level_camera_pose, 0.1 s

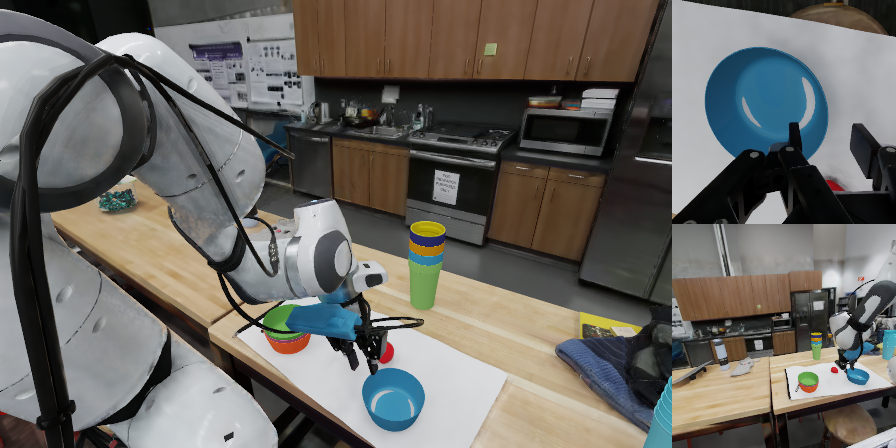R 30 557 514, 23 96 -15, -81 27 51, 42. Camera 647, -2 43 90, 100 4 0
R507639379523596485419527551042

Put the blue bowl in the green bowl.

R508638378522596486417526549042
